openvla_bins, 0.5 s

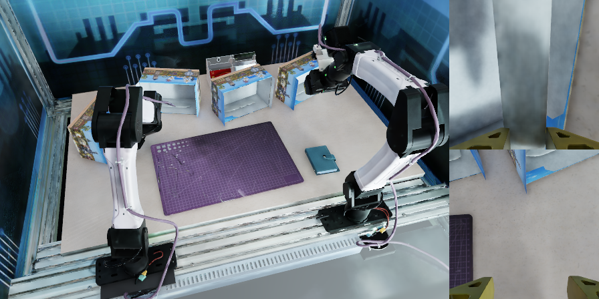R 286 -186 1071, -13 16 98, 97 -17 15, 43. L -356 -35 1142, -78 23 58, 56 66 49, 22. Camera 856, -1 -68 -73

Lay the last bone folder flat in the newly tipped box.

128 128 128 128 128 128 121 110 126 135 128 129 128 41
